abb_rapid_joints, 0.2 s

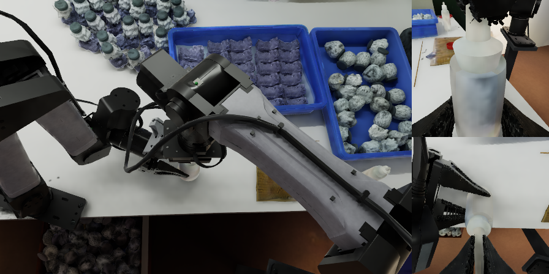R joints 63 113 105 -82 0 43, 165 24 149, -1 1 -100, 33 -94 -1, 10. L joints -32 105 15 63 58 22, 166 30 61, -7 -97 -22, -100 6 3, 45. Camera -3 -3 700, 36 2 -93, 30 -95 9
T_ROB_R: MoveAbsJ [63.2,112.6,105.2,-82.2,-0.4,43.3], vmax, fine, tool0;
T_ROB_R: g_MoveTo 9.8;
T_ROB_L: MoveAbsJ [-32.4,104.7,14.9,63.0,58.2,22.2], vmax, fine, tool0;
T_ROB_L: g_MoveTo 45.0;

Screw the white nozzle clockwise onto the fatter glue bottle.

T_ROB_R: MoveAbsJ [62.5,113.4,103.7,-80.4,-0.4,82.6], vmax, fine, tool0;
T_ROB_R: g_MoveTo 0.0;
T_ROB_L: MoveAbsJ [-32.4,104.5,15.0,63.4,57.5,22.0], vmax, fine, tool0;
T_ROB_L: g_MoveTo 0.0;
